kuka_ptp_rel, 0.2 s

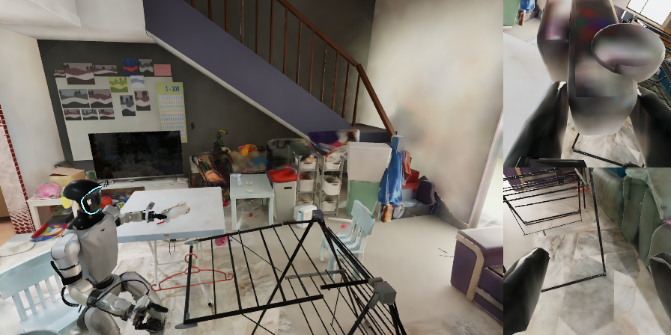R joints -13 -7 -7 18 7 9 10, 389 -168 15, 95 10 -31, 7 -99 -10, 72. L joints 44 15 55 -22 -65 17 -25, 138 396 148, 94 34 -6, 34 -85 39, 39. Camera 880 -881 907, -15 94 -31, 99 16 0

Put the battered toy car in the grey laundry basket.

L: PTP_REL {A1 -5.45, A2 2.36, A3 -6.25, A4 -4.03, A5 2.38, A6 0.51, A7 0.39}
L: GRIP(0.0)
